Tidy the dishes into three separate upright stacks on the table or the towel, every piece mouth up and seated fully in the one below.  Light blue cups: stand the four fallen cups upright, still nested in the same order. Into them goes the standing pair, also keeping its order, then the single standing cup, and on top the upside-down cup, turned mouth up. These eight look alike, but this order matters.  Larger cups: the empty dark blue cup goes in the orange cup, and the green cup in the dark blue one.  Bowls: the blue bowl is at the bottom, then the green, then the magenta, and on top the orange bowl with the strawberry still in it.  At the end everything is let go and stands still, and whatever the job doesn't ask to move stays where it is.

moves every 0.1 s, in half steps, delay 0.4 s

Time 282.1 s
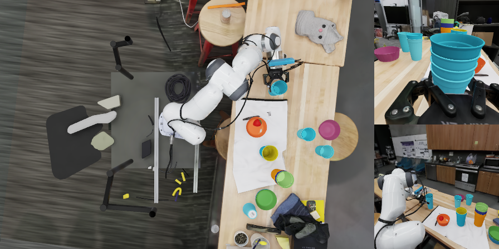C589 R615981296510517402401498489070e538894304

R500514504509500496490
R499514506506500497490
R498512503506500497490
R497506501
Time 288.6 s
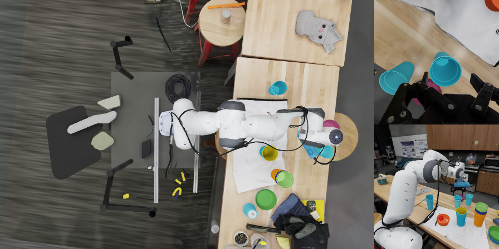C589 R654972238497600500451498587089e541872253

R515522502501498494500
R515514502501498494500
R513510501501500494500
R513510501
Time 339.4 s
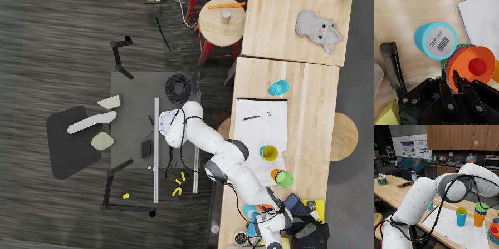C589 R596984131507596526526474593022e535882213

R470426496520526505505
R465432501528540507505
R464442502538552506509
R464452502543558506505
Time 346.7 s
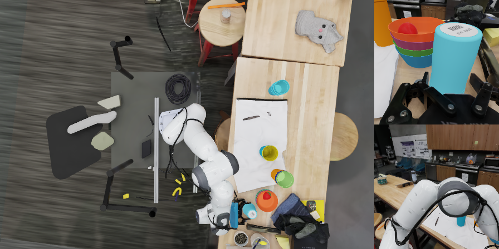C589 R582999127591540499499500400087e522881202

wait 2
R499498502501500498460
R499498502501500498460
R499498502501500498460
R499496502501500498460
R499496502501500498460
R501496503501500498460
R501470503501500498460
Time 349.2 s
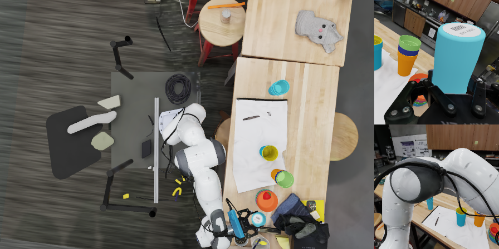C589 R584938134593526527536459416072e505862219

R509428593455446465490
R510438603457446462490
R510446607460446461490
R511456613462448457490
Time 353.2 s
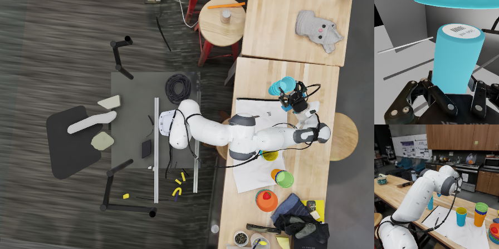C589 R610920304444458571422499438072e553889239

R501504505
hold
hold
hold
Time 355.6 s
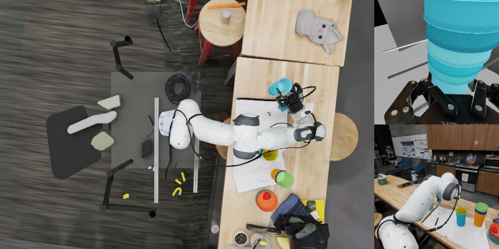C589 R612940305447456572420498440072e559900239

R496518500497496494490
R494518499497496494490
R494520499498496496490
R496516500
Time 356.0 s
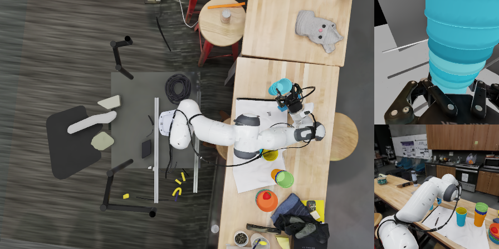C589 R612942305447457573420499440072e560902239

R497512501
R500506500
hold
hold
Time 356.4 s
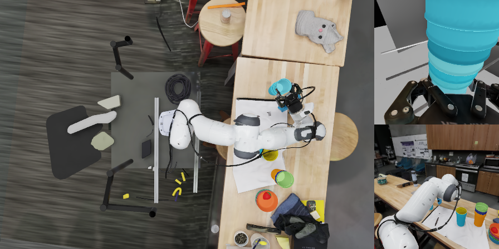C589 R612944305445458572421499439072e561902239

hold
hold
hold
hold
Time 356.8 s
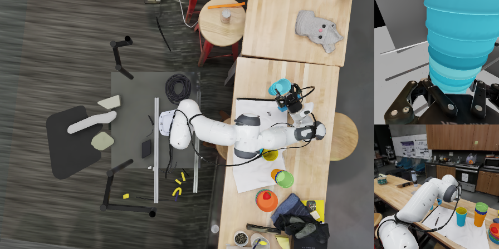C589 R612945305444459572421499439072e561903239

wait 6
R498498499500500500517
R498498499500500500517
R499498497500500500517
R499498497500500500511
R508482486
R516468477
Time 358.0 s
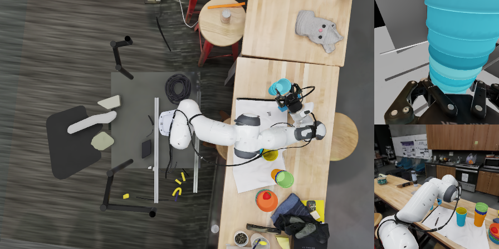C589 R612945305444459572421500439077e561903239

R530444460
R540424447
R542422448
R539428456
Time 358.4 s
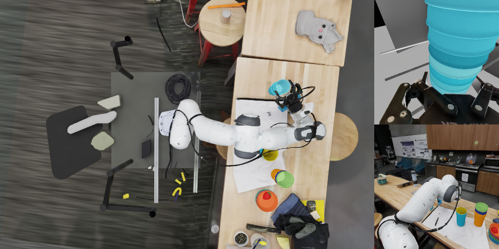C589 R612944304444459572421500439088e561903238

R527450474
R516470488
R508482498504498505500
R506488501504498505500
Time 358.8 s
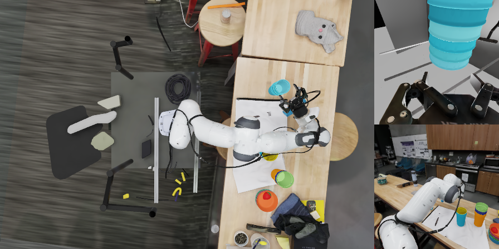C589 R617935296444460573421500439088e560903236

R503492502
R503498502
hold
R503502499
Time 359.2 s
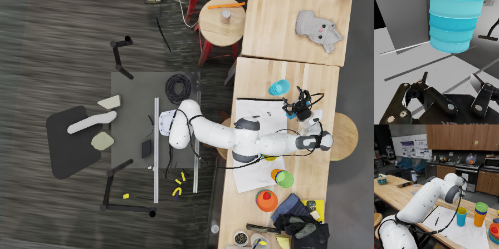C589 R619932295444460572421500439088e559902235

R504504498
R502504497
hold
hold
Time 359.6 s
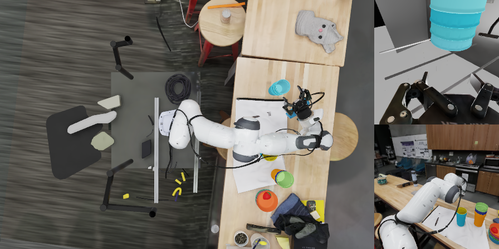C589 R619931295444458572421500438088e560903235

hold
hold
hold
hold
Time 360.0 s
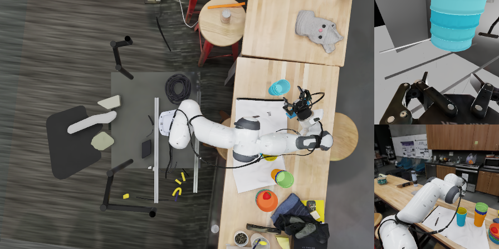C589 R619932295444458572421500438088e560903235

hold
hold
hold
hold
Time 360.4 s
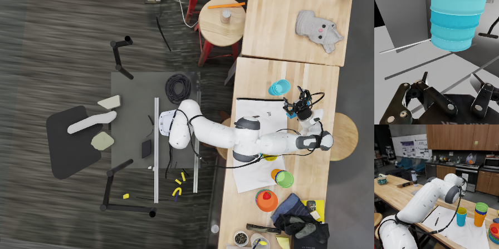C589 R619932295444459572421500438088e560903235

hold
hold
hold
hold
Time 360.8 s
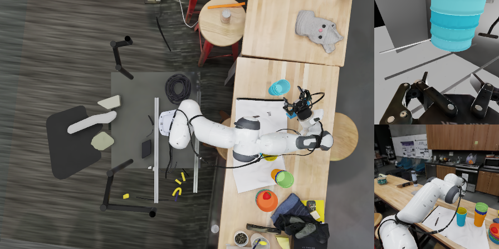C589 R619932295444459572421500438088e560903235

hold
hold
hold
hold
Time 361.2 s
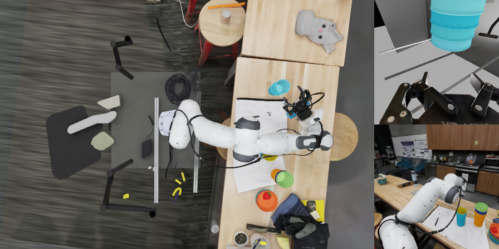C589 R619932295444459572421500438088e560903235

done
